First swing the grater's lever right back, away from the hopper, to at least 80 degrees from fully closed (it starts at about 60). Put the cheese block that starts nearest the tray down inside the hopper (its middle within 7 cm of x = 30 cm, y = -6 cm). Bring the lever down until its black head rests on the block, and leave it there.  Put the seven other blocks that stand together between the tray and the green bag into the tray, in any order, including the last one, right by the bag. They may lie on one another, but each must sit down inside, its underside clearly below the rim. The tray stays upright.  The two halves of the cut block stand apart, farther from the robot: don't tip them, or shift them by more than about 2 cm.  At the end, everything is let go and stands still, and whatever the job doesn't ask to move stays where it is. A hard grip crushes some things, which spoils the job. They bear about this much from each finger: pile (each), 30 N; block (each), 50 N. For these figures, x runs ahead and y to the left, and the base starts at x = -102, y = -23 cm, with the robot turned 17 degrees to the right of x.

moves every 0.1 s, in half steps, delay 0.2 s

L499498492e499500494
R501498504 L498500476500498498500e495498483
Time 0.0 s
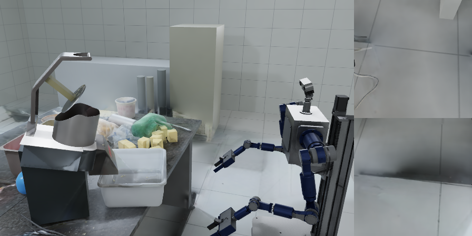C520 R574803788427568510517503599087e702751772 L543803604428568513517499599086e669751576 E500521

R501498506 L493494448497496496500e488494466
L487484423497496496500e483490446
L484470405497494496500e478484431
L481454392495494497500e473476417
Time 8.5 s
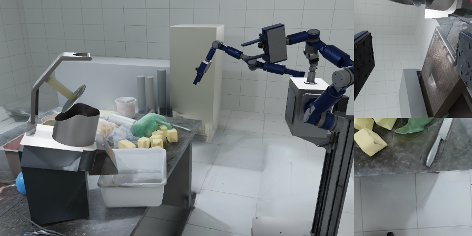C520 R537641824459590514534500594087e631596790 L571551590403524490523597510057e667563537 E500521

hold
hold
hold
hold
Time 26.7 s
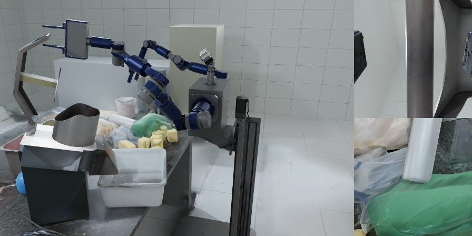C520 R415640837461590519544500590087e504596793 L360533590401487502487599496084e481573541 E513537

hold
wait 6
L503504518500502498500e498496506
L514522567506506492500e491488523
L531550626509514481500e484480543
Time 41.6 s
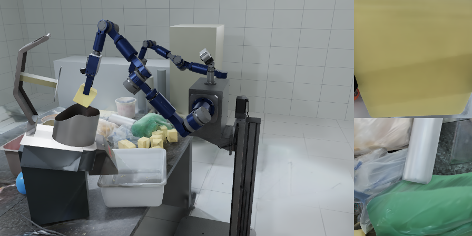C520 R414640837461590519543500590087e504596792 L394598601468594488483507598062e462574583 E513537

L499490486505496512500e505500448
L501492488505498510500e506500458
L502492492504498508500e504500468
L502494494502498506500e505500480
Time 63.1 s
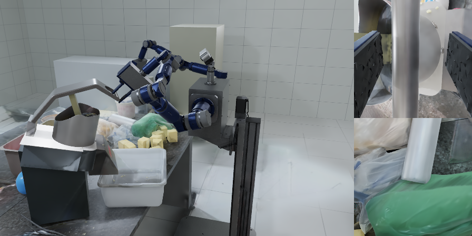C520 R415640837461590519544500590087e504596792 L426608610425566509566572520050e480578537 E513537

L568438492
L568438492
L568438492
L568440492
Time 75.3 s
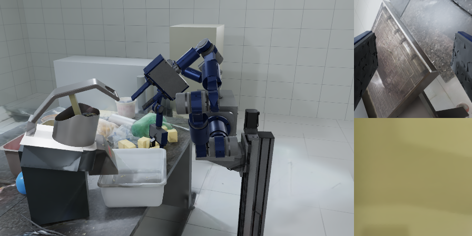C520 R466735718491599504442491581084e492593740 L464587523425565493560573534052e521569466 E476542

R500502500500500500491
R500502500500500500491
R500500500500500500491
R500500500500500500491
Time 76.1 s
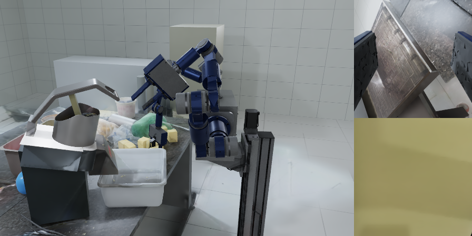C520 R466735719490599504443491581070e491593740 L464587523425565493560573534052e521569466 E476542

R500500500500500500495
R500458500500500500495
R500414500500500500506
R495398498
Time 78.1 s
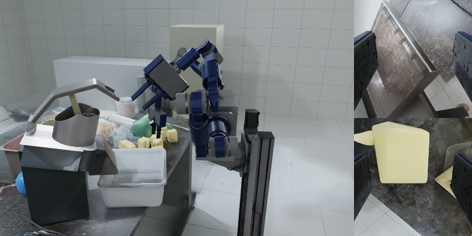C520 R466704718491599506446490584053e512577748 L464588523425565493560573534052e521569466 E476542

hold
R500500500500500500506
hold
R500502500500500500506
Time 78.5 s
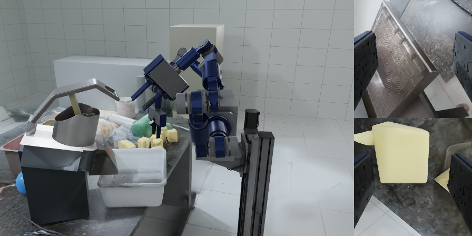C520 R466704718491599506446490584049e512577748 L464588523425565493560573534052e521569466 E476542

hold
R500500500500500500506
hold
R500502500500500500506
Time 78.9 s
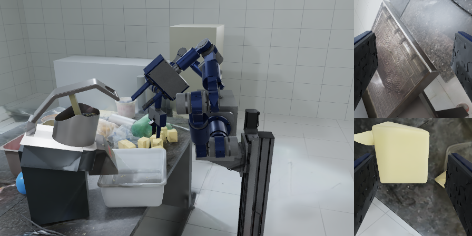C520 R466704718491599506446490584045e512577748 L464588523425565493560573534052e521569466 E476542

hold
R500500500500500500506
hold
R500502500500500500506
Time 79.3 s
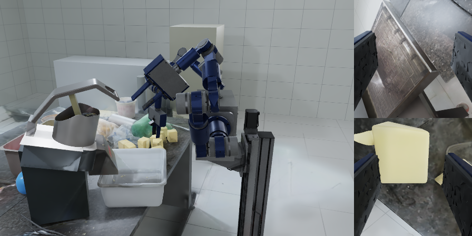C520 R466704718491599506446490584041e512577748 L464588523425565493560573534052e521569466 E476542

hold
R500500500500500500506
hold
R500500500500500500506
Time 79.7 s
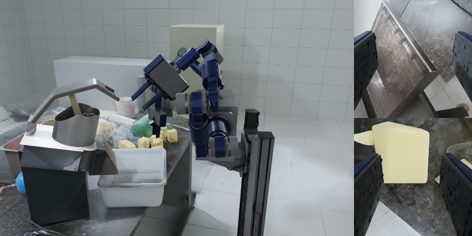C520 R466704718491599506446490584037e512577748 L464588523425565493560573534052e521569466 E476542

hold
R500502500500500500506
hold
R500500500500500500506
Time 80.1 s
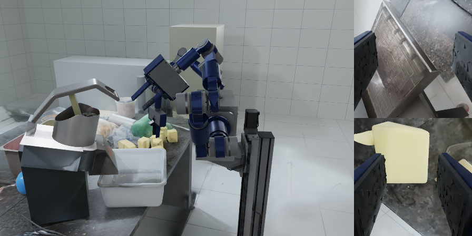C520 R466704718491599506446490584032e512577748 L464588523425565493560573534052e521569466 E476542

hold
R500502500500500500506
hold
R500500500500500500540
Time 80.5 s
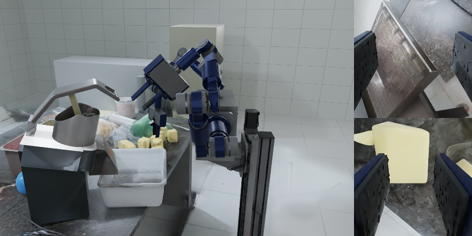C520 R466704718491599506446490584028e512577748 L464588523425565493560573534052e521569466 E476542

R500500500500500500540
R500502500500500500535
R500502500500500500519
R500500500500500500505
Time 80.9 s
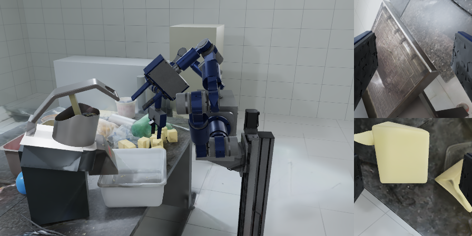C520 R466704718491599506446490584082e512577748 L464588523425565493560573534052e521569466 E476542

hold
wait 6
R501528502500494500500e487514500
R509578504500484500500e462540504
R516586501498482501500e459544504
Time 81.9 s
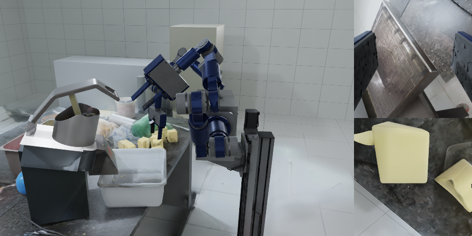C520 R466706718490599505445490583086e510578748 L464588523425565493560573534052e521569466 E476542

R512544498497492499500e480522501
R503510501
hold
hold
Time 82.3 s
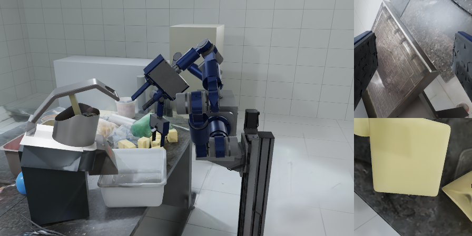C520 R469717719491600504438491578086e505584748 L464588523425565493560573534052e521569466 E476542

hold
R501512502
R502524504500502500500
R504528503
R502528504502504499500
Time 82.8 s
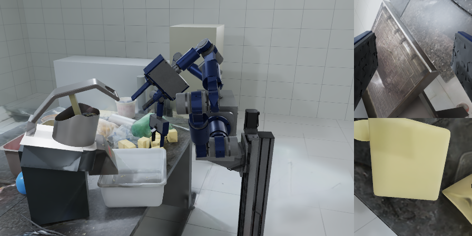C520 R468719718491600503439492579086e504584748 L464588523425565493560573534052e521569466 E476542

R502528504
R502528504501502502500
R502518504
R501518502
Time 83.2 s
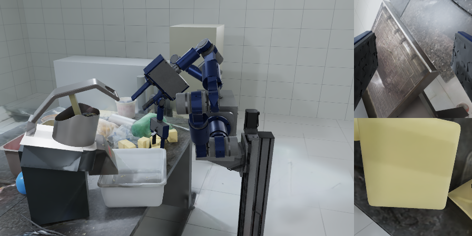C520 R469725719490599504441491581086e500587745 L464588523425565493560573534052e521569466 E476542

R498524501
R498528501
R498528501
R498528501
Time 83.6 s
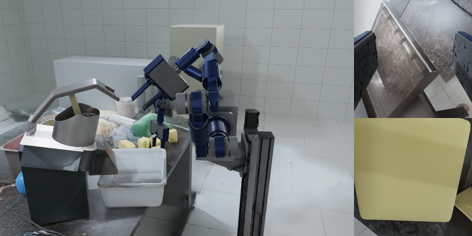C520 R468730719490599504441491581086e496589743 L464588523425565493560573534052e521569466 E476542

R498530501
R498520501
R500506500499500498495
R500500500500500500495
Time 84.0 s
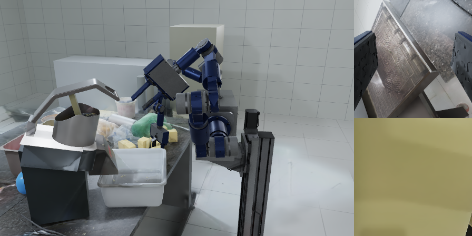C520 R468735720490599505441491581086e493592741 L464588523425565493560573534052e521569466 E476542

R500500500500502500491
R500502500500500500491
R501502502500500500491
R500500500500500500491
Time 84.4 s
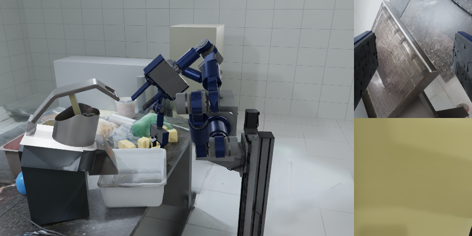C520 R468735720491599504441491581076e493593741 L464588523425565493560573534052e521569466 E476542

R500500500500500500491
R500502500500500500491
R500502500500500500491
R500500500500500500495
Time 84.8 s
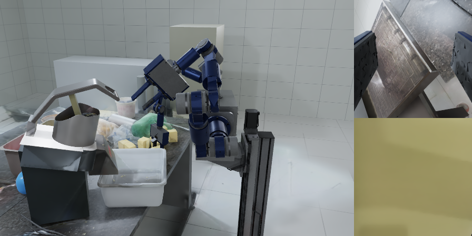C520 R468735720491599504441491581070e493593741 L464588523425565493560573534052e521569466 E476542

R500500500500500500495
R500456500500500500495
R500412500500500500506
R495400498
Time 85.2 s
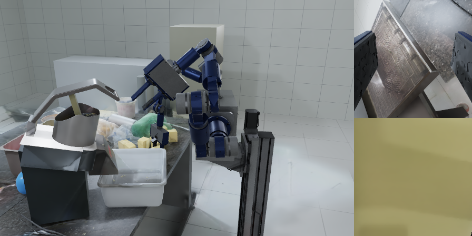C520 R468732721491599506441490580070e496590743 L464588523425565493560573534052e521569466 E476542

R497400499
R496398497500506500500
R495400494500512500500
R485410476499518503500
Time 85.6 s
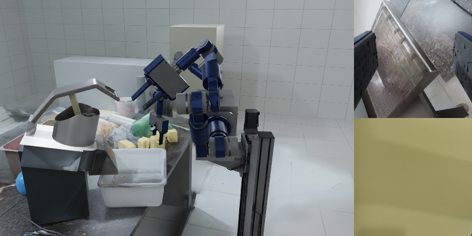C520 R468710720491599506443490581070e509580748 L464588523425565493560573534052e521569466 E476542

R477418460499524503500
R484456474500512500500
R495490496
hold
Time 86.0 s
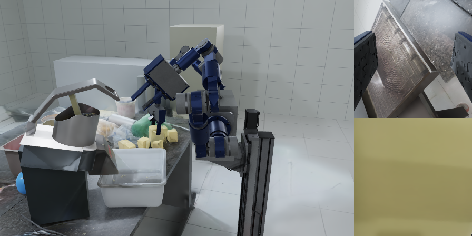C520 R465693714490599505453491588070e515574747 L464588523425565493560573534052e521569466 E476542

hold
hold
hold
R487498498503504501500e489500492
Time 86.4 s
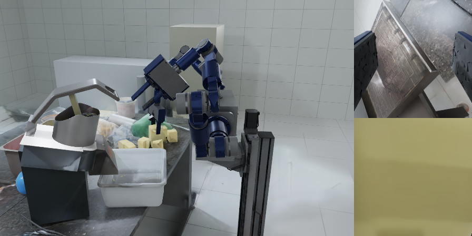C520 R466694715492600506453491588070e513574745 L464588523425565493560573534052e521569466 E476542

R456492489505514502500e464500469
R420484468509524504500e434502440
R397480434510532506500e410512416
R395484392506536506500e400524397
R410492355499538503500e403538386
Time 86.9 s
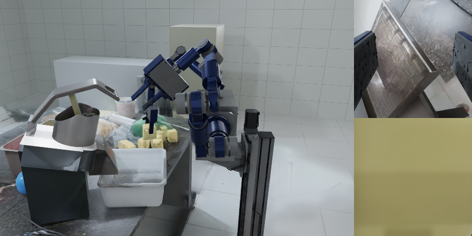C520 R449691708490598514470484594070e503575735 L464588523425565493560573534052e521569466 E476542

R436498332493536499500e415548387
R466504333489532497500e435550399
R489508359489526497500e454542418
R499506412494516497500e476528450
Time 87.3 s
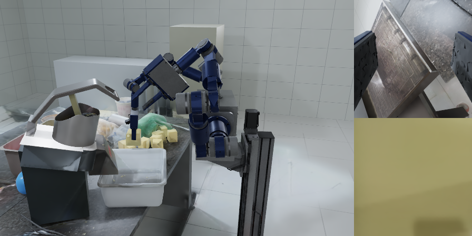C520 R434689674493599513499487599070e486582714 L464588523425565493560573534052e521569466 E476542

R501502468e492512480
R502502495
hold
hold
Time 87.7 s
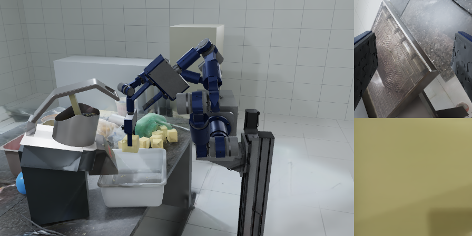C520 R434690662495599510505490599070e480588705 L464588523425565492560573534052e521569466 E476542

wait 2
R495528498e492516493
R482594491498502496500e472552472
R474662484e457594448
R475690482e458614436
R485672481503496501500e471610441
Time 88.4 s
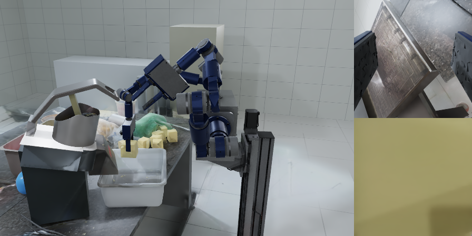C520 R429714661496600509507491599070e476599698 L464588523425565492560573534052e521569466 E476542

R494612485e484574461
R500544491e497528486
R501508497
hold
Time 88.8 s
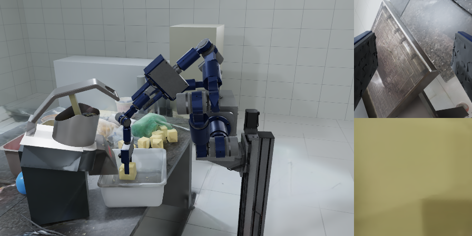C520 R428734659496599511505490599070e472613691 L464588523425565492560573534052e521569466 E476542

hold
hold
R500500500498500501516
R500500500498500501516
R500502500500500500505
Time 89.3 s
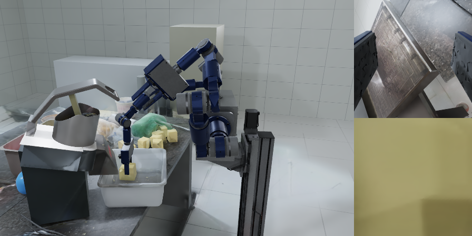C520 R428733658495599510505490599081e472613691 L464588523425565492560573534052e521569466 E476542

hold
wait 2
R522460502
R545422504
R549408504501506502500
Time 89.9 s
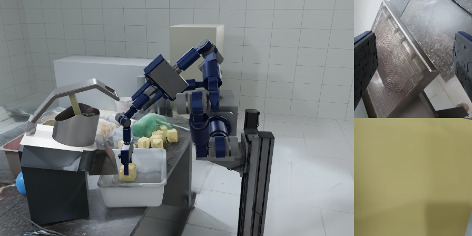C520 R430730658495599510505490599085e473608692 L464588523425565492560573534052e521569466 E476542

R548408504502512504500
R542410519502512504500
R540414533501510502500
R528434544502518504500
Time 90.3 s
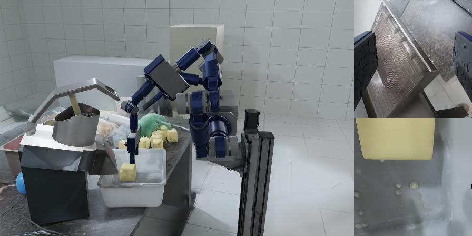C520 R440710660494599511512490599085e480590696 L464588523425565492560573534052e521569466 E476542

R516452548502528504500
R516450564502530504500
R517442579503528505500
R509466547500516504500
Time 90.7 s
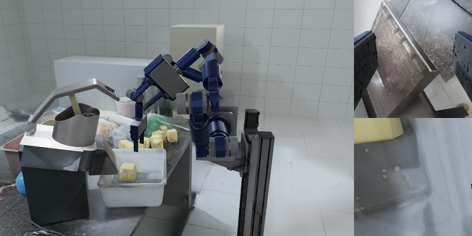C520 R445697671494599513530489595085e487578703 L464588523425565492560573534052e521569466 E476542

R501492511
hold
hold
hold
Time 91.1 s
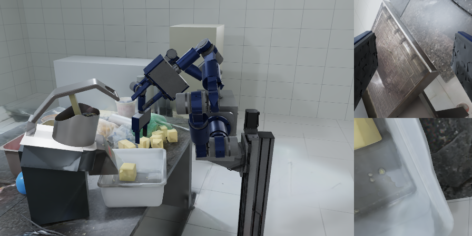C520 R447692678493599514537489592085e492573709 L464588523425565493560573534052e521569466 E476542

R499502507500502500500e499504503
R494508528501512502500e499506514
R489514556502526504500e499508528
R488520581503538505500e500512543
R492526601504548507500e504514554
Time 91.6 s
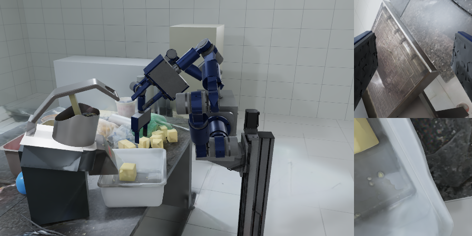C520 R446693683494599515547490588085e493574713 L464588523425565493560573534052e521569466 E476542

R499532618504554507500e509518563
R508538627505558509500e512520570
R518542633505560509500e516522573
R530544634505560509500e520524573
